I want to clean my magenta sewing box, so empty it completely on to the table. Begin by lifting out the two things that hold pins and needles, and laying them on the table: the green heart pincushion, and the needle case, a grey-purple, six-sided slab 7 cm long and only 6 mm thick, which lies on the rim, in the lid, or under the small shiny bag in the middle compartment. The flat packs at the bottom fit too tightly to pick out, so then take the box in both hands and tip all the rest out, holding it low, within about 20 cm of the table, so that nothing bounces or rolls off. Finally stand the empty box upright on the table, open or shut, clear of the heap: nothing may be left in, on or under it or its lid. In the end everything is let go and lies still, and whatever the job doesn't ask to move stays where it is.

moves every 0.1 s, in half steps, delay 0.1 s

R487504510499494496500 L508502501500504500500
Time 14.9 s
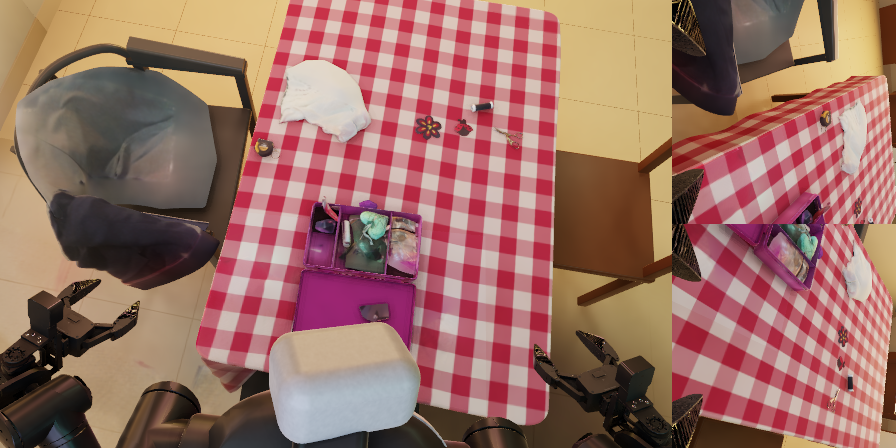C570 R620760286475559577596504528093e575738182 L398758310537559572589500454093e422739198

R476508518497486490500 L517502502498510501500
R446516542494470479500 L538508503497522502500
R425522561492460471500e570470489 L552510505498532504500e455474492
R404526572491450466500e594464503 L566514507498540504500e444470496
R397532570487446464500 L572520505495546506500
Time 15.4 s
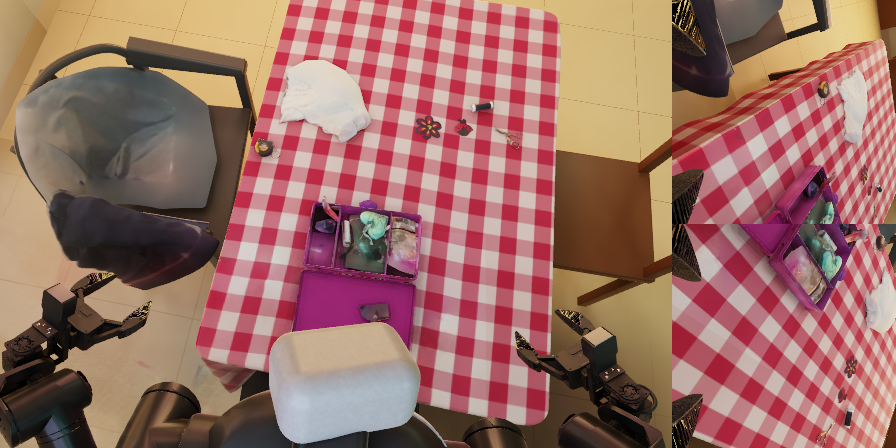C570 R611762294472565570589491544093e582736181 L405759311546560566581501442093e418737197

R394532575490446465500 L578520505494548505500
R395530577490446465500 L577518508496546505500
R397530576489446463500 L577516508496546505500
R399528579490446462500 L577516508496546505500
R401528577490446462500 L576514509496546505500
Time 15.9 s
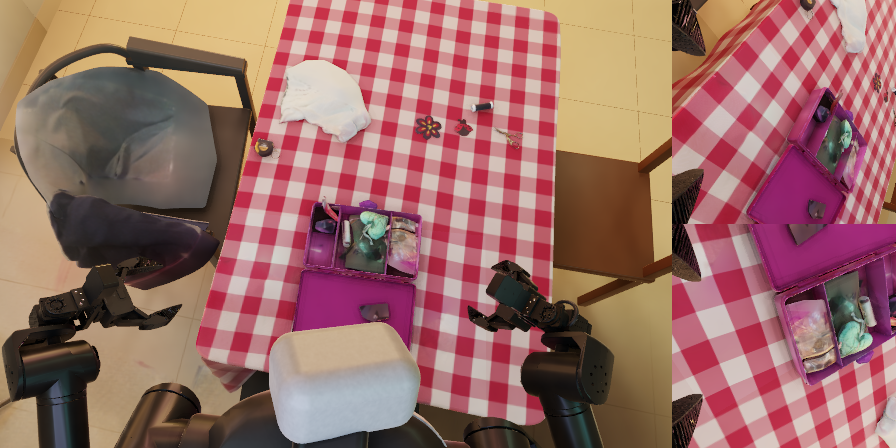C570 R584771315469583546548472583093e612727203 L427763312567565537547502412093e403732206

R407528575490448465500 L577516508495548506500e440476570
R441516548493468478500 L545510506498528504500e456478544
R441512554496466475500 L544510504498528504500
R422522569493454468500 L562514505496540505500
R400526580492446463500 L569512507496542505500
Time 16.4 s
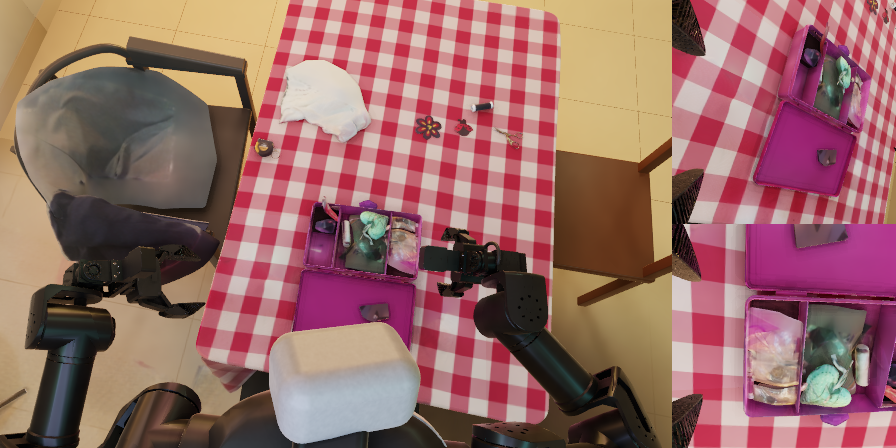C570 R567777329478593530510471595093e619723236 L440766314572568515519502402093e392728218

R404524585490448462500 L562512508496538505500
R406524584490450462500 L544508504498526504500e478476563
R410524586493450462500 L527504502498516501500e481478540
R416522578492452463500 L510504500498508501500
R423520573491456466500e385444603 L502504503
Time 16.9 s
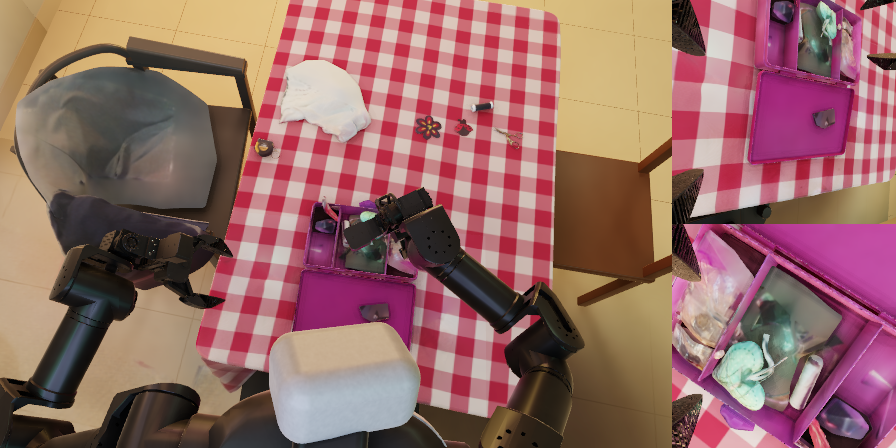C570 R540785351502599515452488587093e594722274 L454768315571571493490500400093e386723236

R446512555496470475500e414448572
R472506539499482483500
R491506517498492491500
R496500505 Le493490501
Le493490501
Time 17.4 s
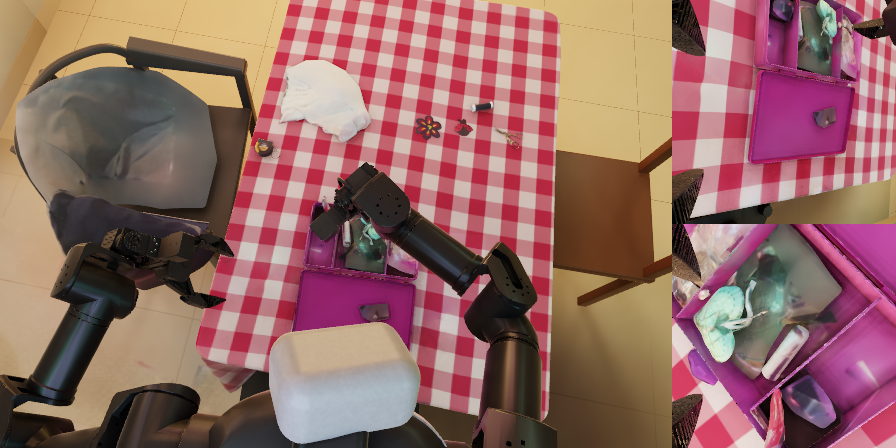C570 R529788361515598514434500575093e576714288 L454768315570571493490500401093e386722237

hold
hold
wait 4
R502516493
R507532487
R509550483500498500494
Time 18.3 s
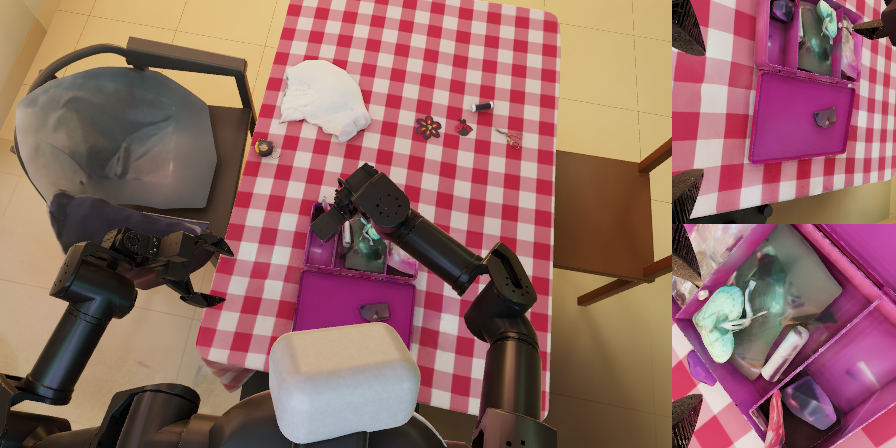C570 R529788361515598514434500575093e576714288 L454768315570571492490500401093e385721237

R511556484500498500494
R507550489499498498495
R506540495
R499520498500500500471
R499508498500500500472
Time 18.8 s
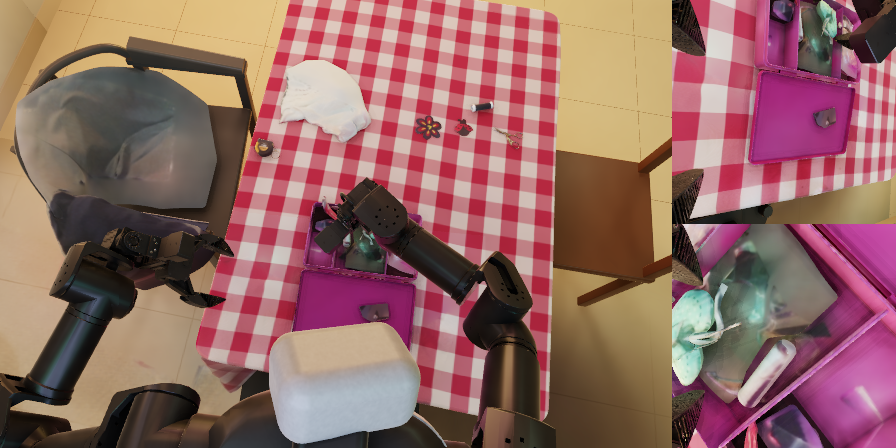C570 R531800358515598514433500574087e576718285 L454768315570571492490500401093e385721237

R500502500501500502477e504492505
R500502500501500502487e505492504
R500502500502500499487
R500502500500500500487
hold
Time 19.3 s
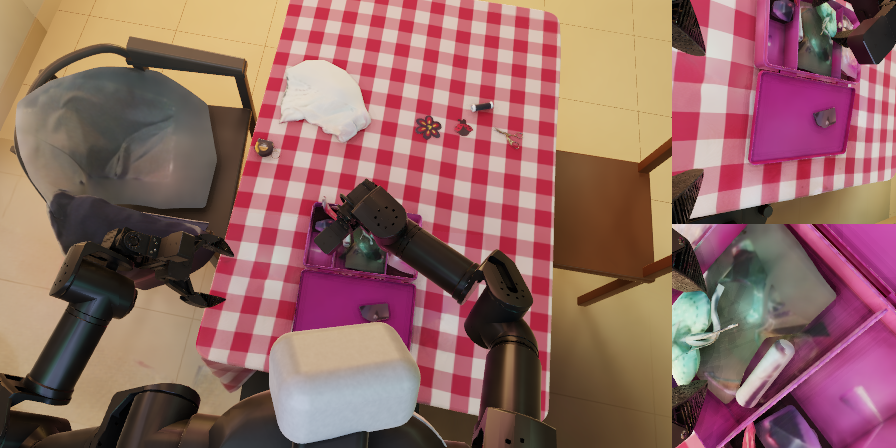C570 R531800358515598514433500574073e576717286 L454768315570571492490500401093e385721237

hold
hold
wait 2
R499490498
R498478497
R504454492
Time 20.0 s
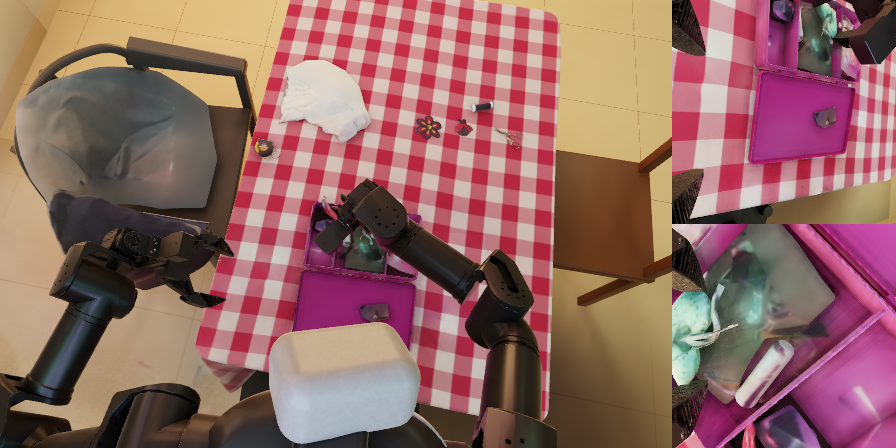C570 R531800357515598513433500574073e578717285 L454768315570571492490500401093e385721237

R511432489
R531444465503504500490
R547466440503508500490
R566490413500510500490
R575498401500512500490e599496441
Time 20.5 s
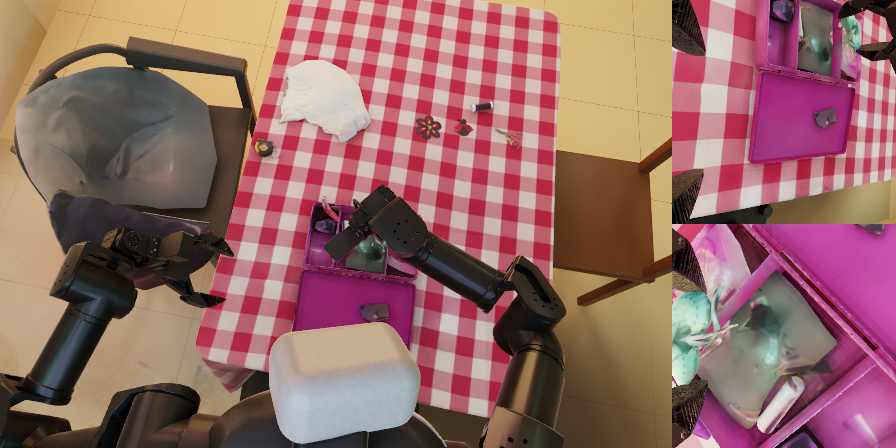C570 R539789347516598513436500577073e591716280 L454768315570571492490500401093e385721237

R580500395500512500490e598488434
R579500393500510500490
R578502391500510500490
R579502390498512501490
R578502391498512501490
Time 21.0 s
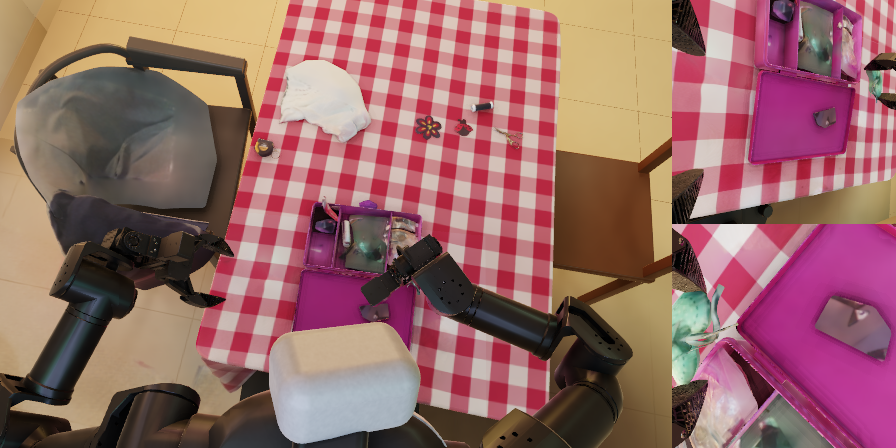C570 R558789324517598512445500584073e612714264 L454768315570571492490500401093e385721237

R580500395500512500490
R580500395500512500490
R582502393500512500490
R574516399499512498490
R567530404497510500490
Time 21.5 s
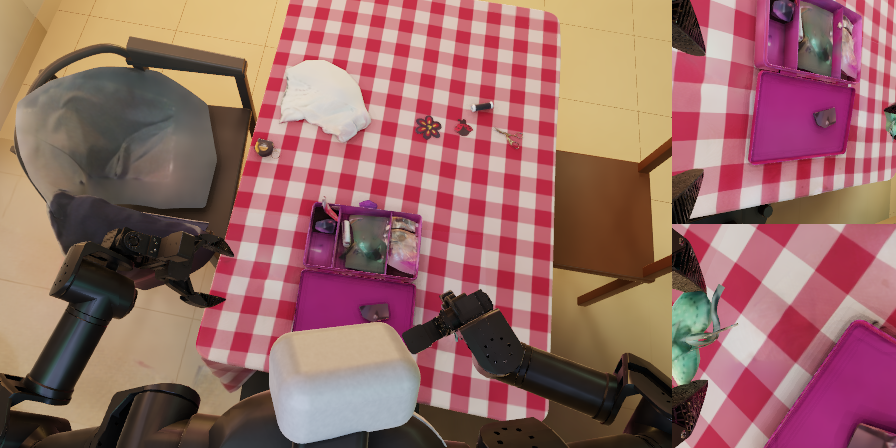C570 R581791295518598510456499590073e630703238 L454768315570571492490500401093e385721237

R542554434
R526574459
R511564481
R505542491
R500518500500500500521
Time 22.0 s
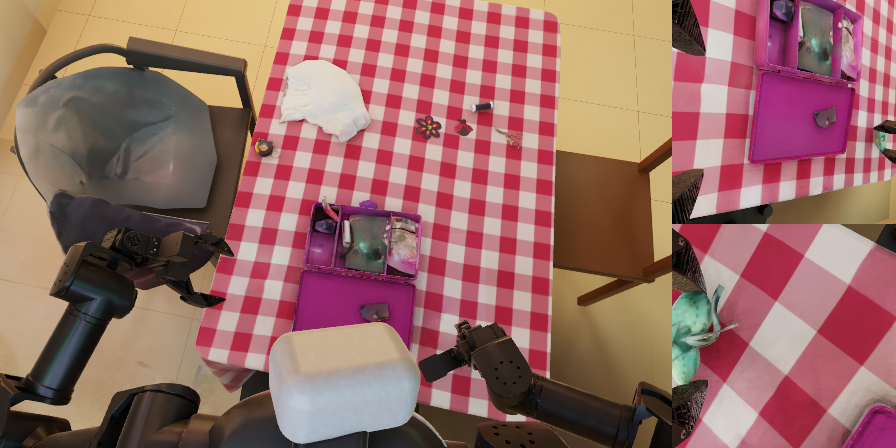C570 R590804282518598508459500591073e632699229 L454768315570571492490500401093e385721237

R500506500500500500521
R498502501500500500517
R498500501500500500508
hold
hold
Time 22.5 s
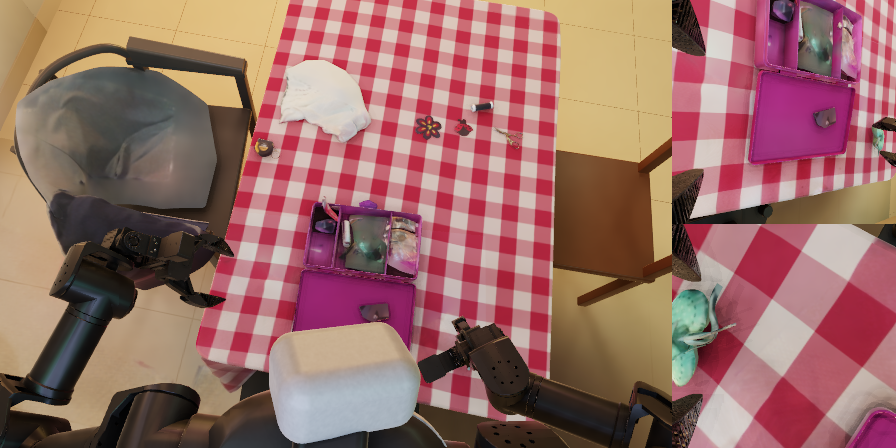C570 R590806282518598508459500591093e632700230 L454768315570571492490500401093e385721237

hold
R497484502
R495470504
R487434510
R483406514
R461406525504502505500
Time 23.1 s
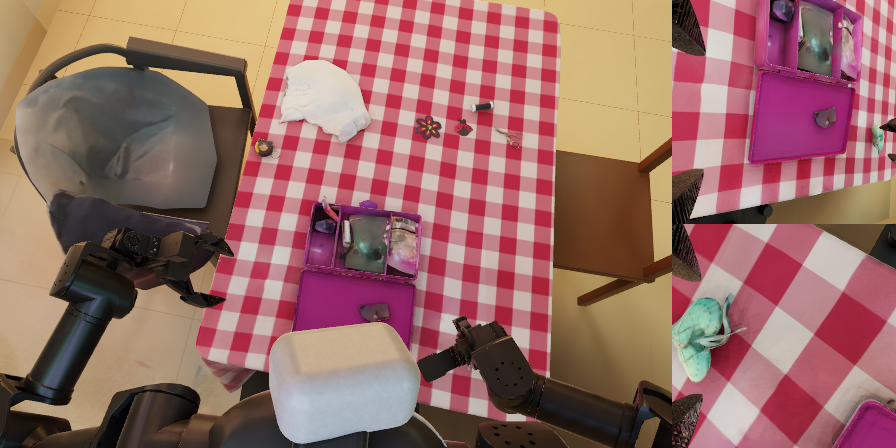C570 R588797282519598507460502591093e632698230 L454768315570571492490500401093e385721237

R447418529503504508500
R417456540504512522490
R396486546505518532490
R390504548503518533483
R388510549503520533488e462576532
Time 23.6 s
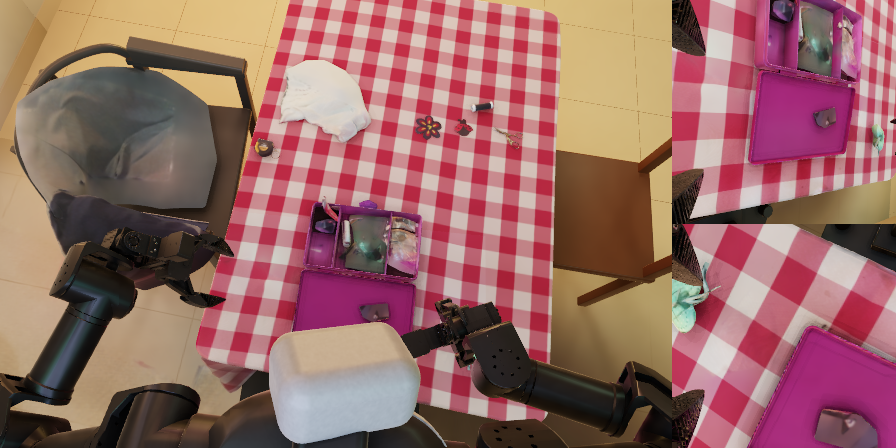C570 R569785289503600507470494595085e630703236 L454768315570571492490500401093e385721237

R388514549501520534484e454582523
R388516544500520536489
R396514543502520532486
R400514540501520530490
R430510527499514521491
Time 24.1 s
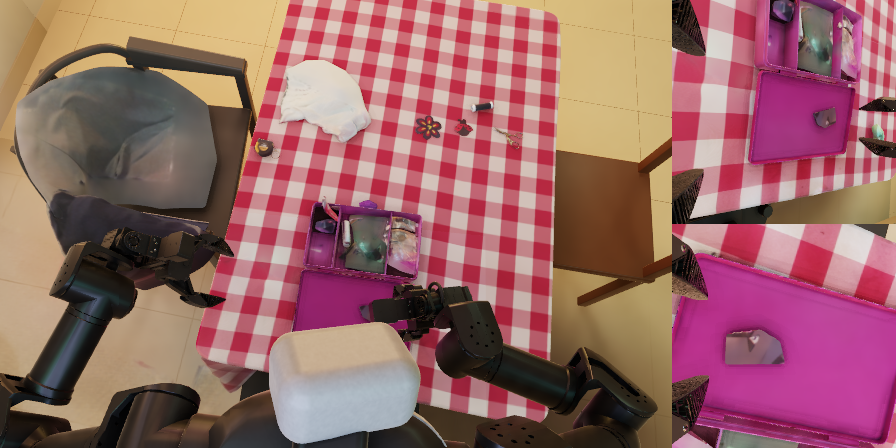C570 R541789301475596510490487599064e619720243 L454768315570571492490500401093e385721237

R458506520500508513495
R481502512502504506500
R495500504
hold
hold
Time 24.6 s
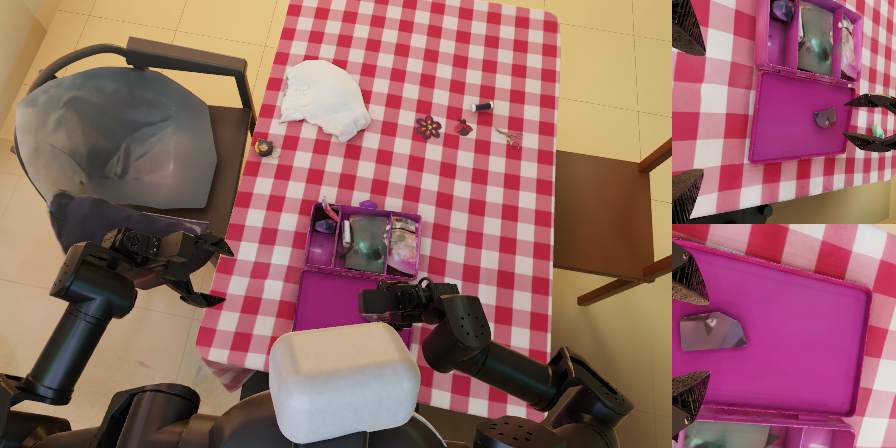C570 R533790304468594512496486599058e614726244 L454768315570571492490500401093e385721237

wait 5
R497514502
R494528505
R495552504
R496568501
R499560496
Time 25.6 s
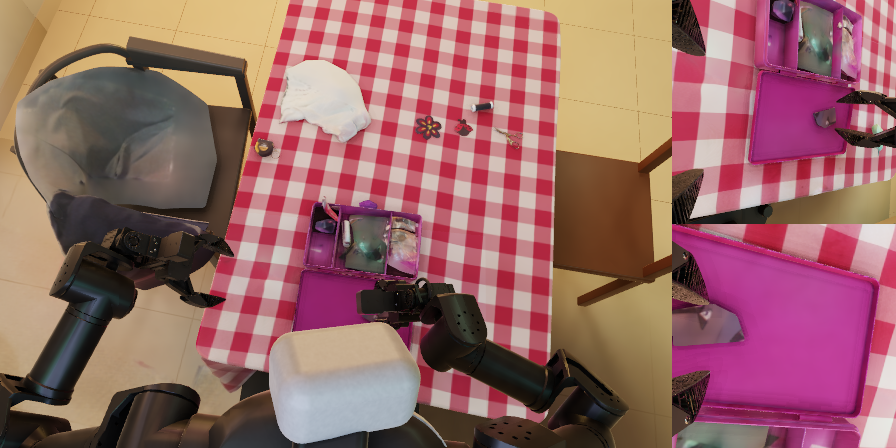C570 R532797306467593513496485599058e612728243 L454768315570571492490500401093e385721237

R501540494
R500520497497500500460
R500508497497500500460
R500506500500500500460
R500500500
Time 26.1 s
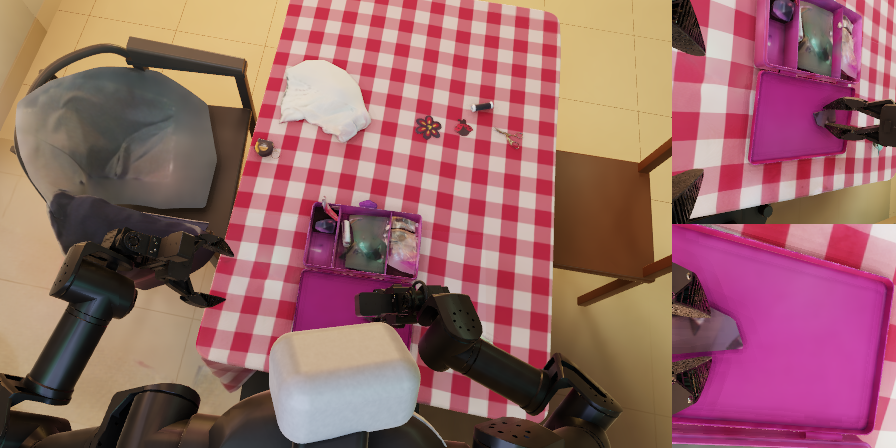C570 R531802305467593512496486599029e611730242 L454768315570571492490500401093e385721237

R500500500500500500509
R499498498500500500509
R499498498500500500507
hold
hold
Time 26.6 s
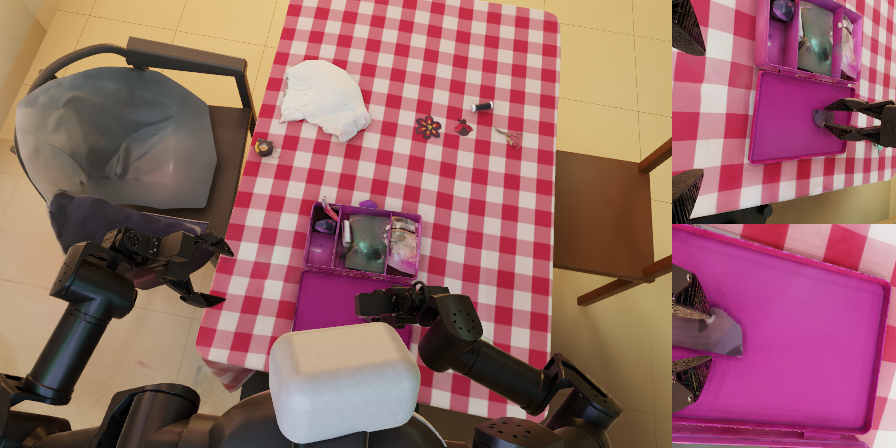C570 R531801305466593512496486599032e611730242 L454768315570571492490500401093e385721237

hold
R500498500500500500510
R500496500500500500510
R499498498500512500518
R498500497500524503513
R489498493499522506509
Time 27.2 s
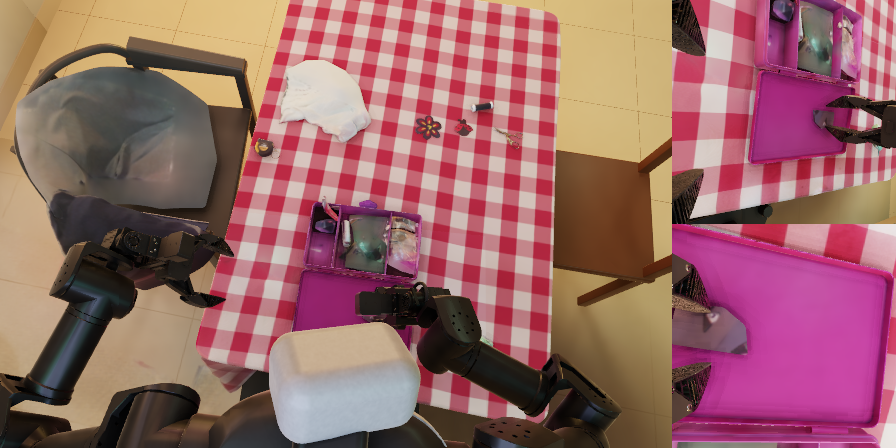C570 R532801305468594514502486599046e610731241 L454768315570571492490500401093e385721237

R492500493501520504500
R494502495501522504500
R494504492500524503500
R495500496500514503500
R493500498
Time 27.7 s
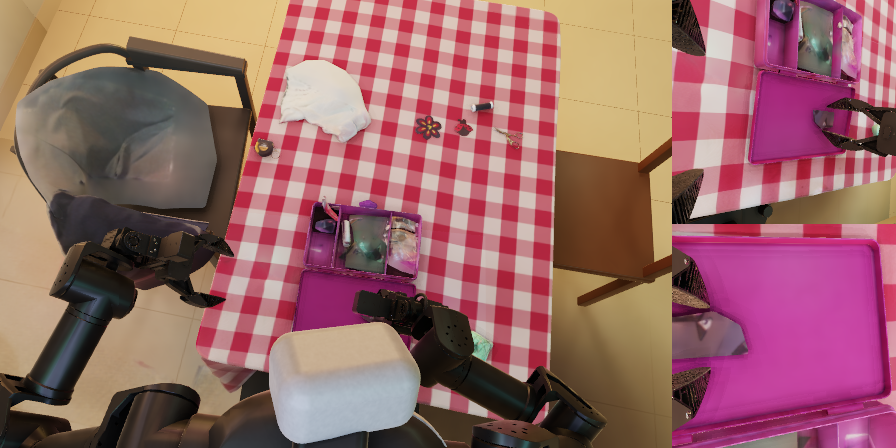C570 R531802304469593520522486597052e606735237 L454768315570571492490500401093e385721237

R498502501
R500504500
R500506500
R500506500
R498506501
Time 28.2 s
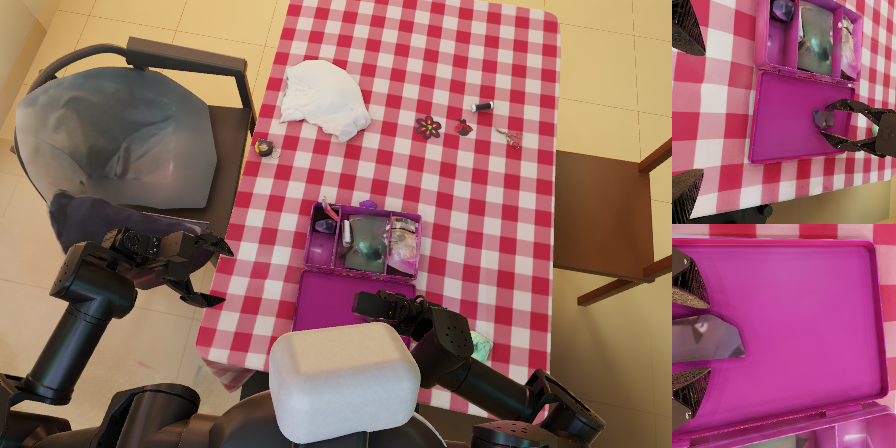C570 R530802303468592521523486596052e606736236 L454768315570571492490500401093e385721237

R500506503
R498506501e491508492
R500506500e490508490
R500500500
hold
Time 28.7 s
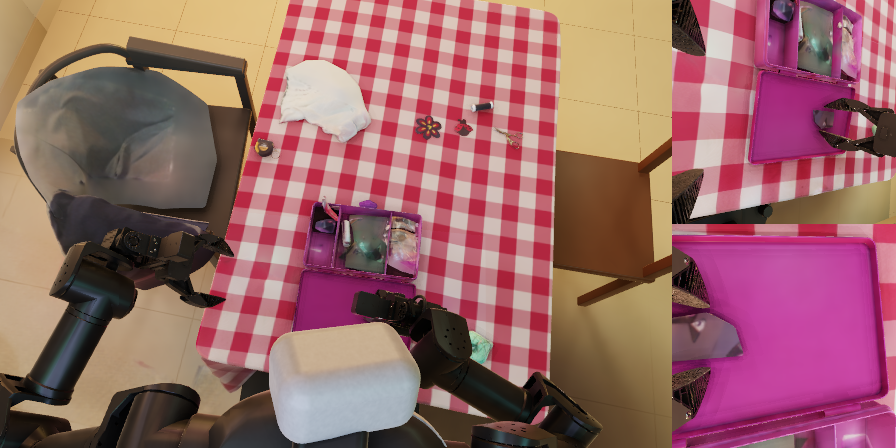C570 R530803304468592521523486596052e605737234 L454768315570571492490500401093e385721237

hold
hold
hold
R498502501502500499489
R498502501502500499489
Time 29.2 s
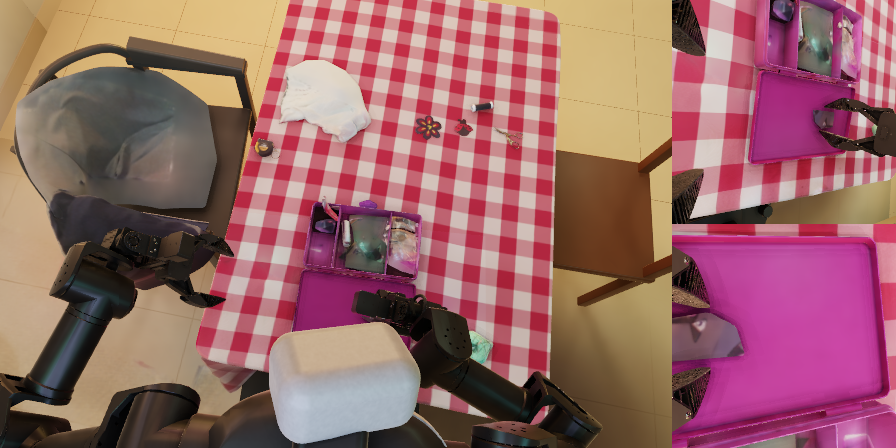C570 R530803304468592521523486596052e605737234 L454768315570571492490500401093e385721237

R499500498500500500481
R502500499500500500485
R502502499500500500466
R504502499500500500472
R504504499499502498481
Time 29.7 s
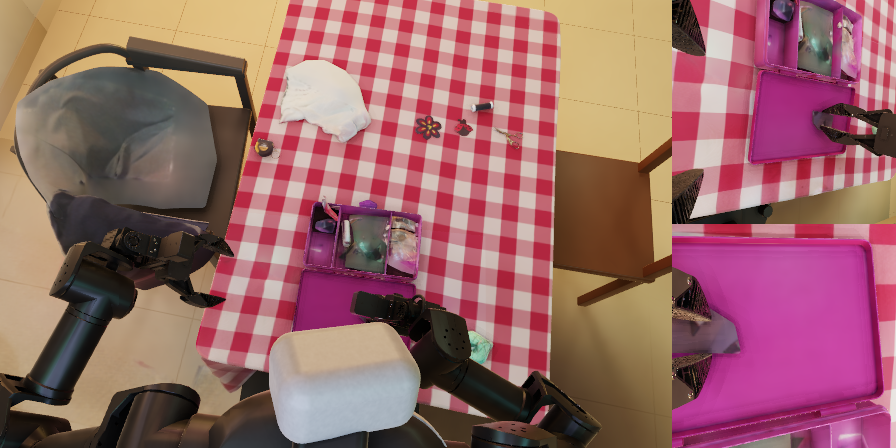C570 R529802304467592521522486596028e605737235 L454768315570571492490500401093e385721237

R504504499499502498481
R504504499502500499481
R504504499
R504504499
R504504499
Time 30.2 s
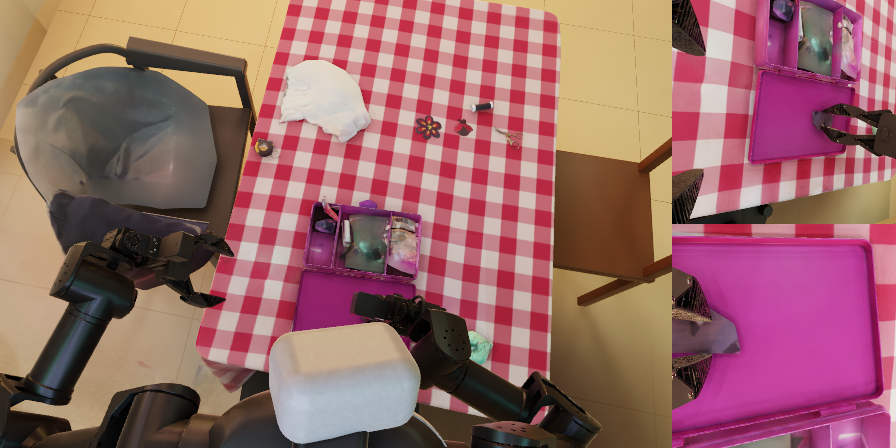C570 R529802304467592522522485596028e605737235 L454768315570571492490500401093e385721237

R504504499
R504504499
R504504499
R504504499
R504504499
R504492499
R504482499
R506456501
R507434499
R518438501500494500490
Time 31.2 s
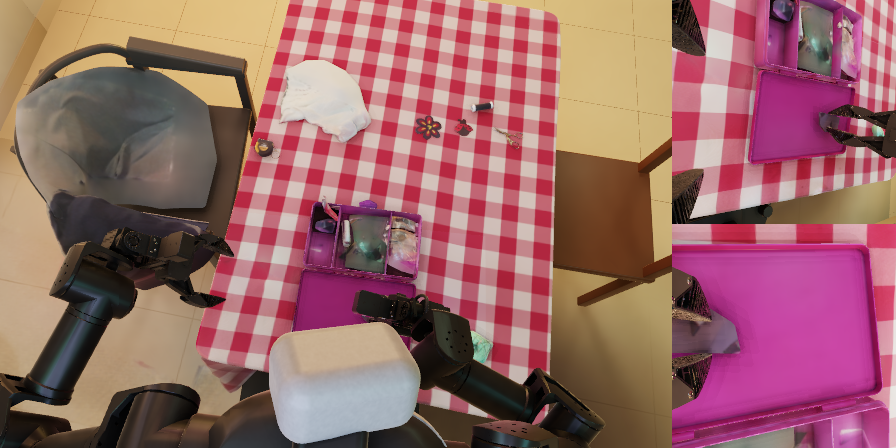C570 R531799303468593521523486596028e606736236 L454768315570571492490500401093e385721237

R524452499500490500490
R555474493502472499490e554454465
R579486484499456498490e574432445
R612502478495454494490
R618502482496450495490
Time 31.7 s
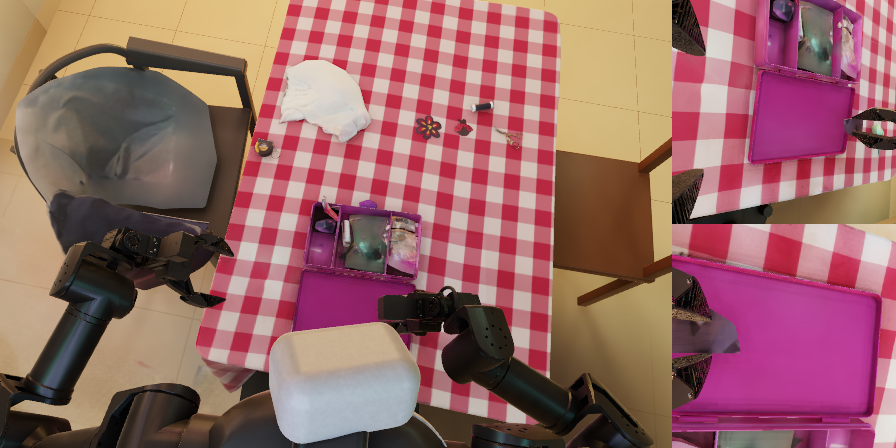C570 R543789299464593510497488599028e619723232 L454768315570571492490500401093e385721237

R625502481495448494490
R625502481497448492490
R620502482498448494490
R619502481495448494490
R619502483495448494490
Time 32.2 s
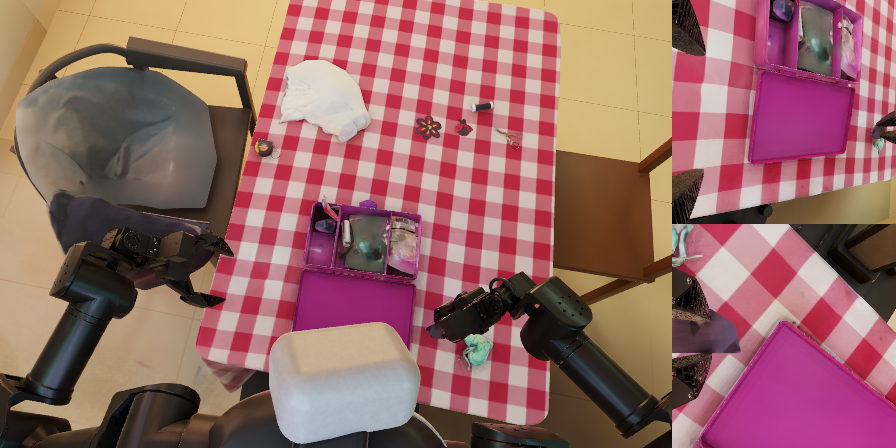C570 R571790292468594488447492585027e631703228 L454768315570571492490500401093e385721237

R616502483496448495490
R613502483496448495490
R610502482496448495490e484530535
R593508489498452497490e481528540
R576512494497456500490
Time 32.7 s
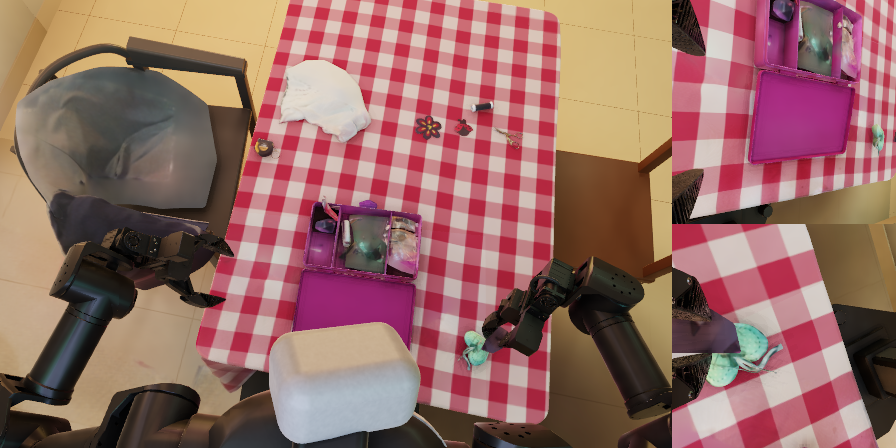C570 R601790285483594471412498548027e629706234 L454768315570571492490500401093e385721237

R556518494499472498490
R539526498500490500490
R529550495
R520570497e481522530
R506556498e486512524
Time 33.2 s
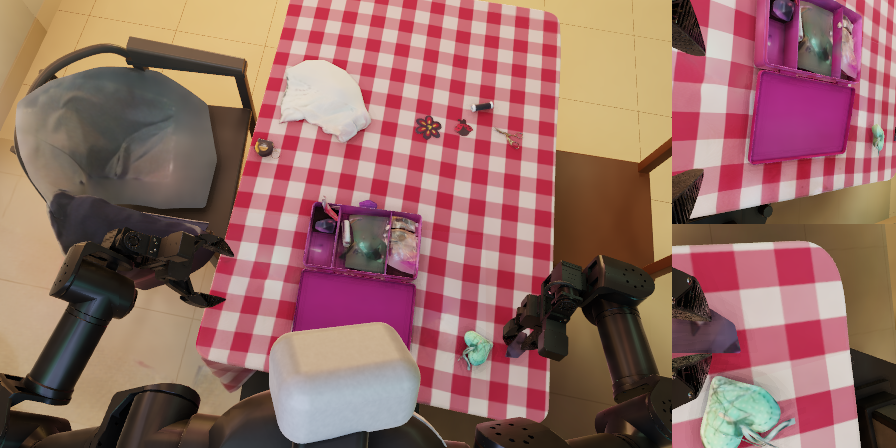C570 R613800283489594467405500531027e625711242 L454768315570571492490500401093e385721237

R507532502
R500516503500500500522
R497504502501500502522
R497502502500500500518
R500500500500500500508
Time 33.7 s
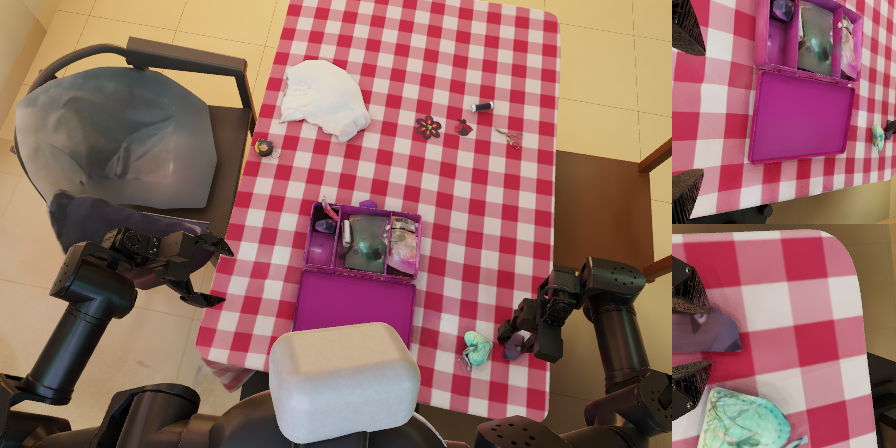C570 R614806283489594467405500532041e623714245 L454768315570571492490500401093e385721237

hold
hold
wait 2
R497482500
R497464500
R488430501497498500500
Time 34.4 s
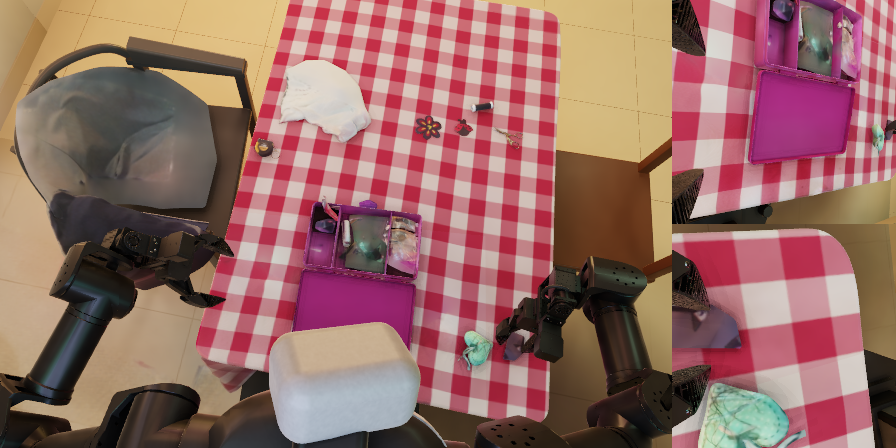C570 R614804283488594467405499532048e624712244 L454768315570571492490500401093e385721237

R475402507493498501500
R451410515490498503500
R432430520488498504500e505466529
R423458525499482508500e497480532
R434476529512466509500
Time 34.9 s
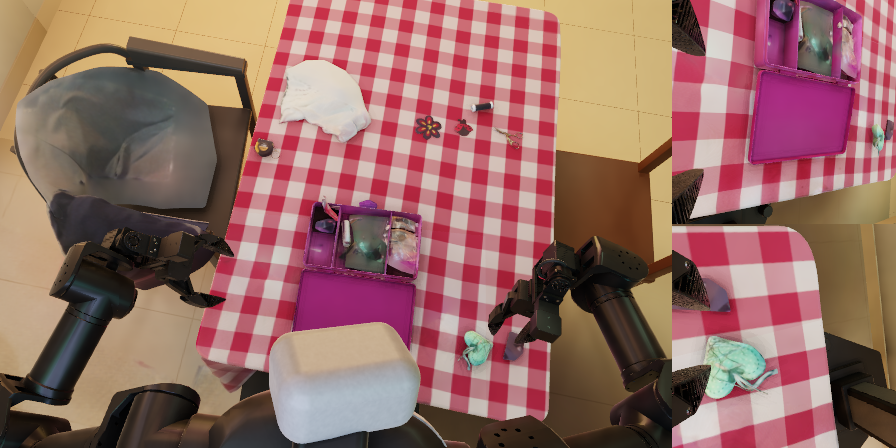C570 R602784287485591461405498531048e627704246 L454768315570571492490500401093e385721237

R407494540520454512500
R381504549527446515500
R368504555529442518494
R371502555528442519494e449524568
R372504557528444519493e440522572
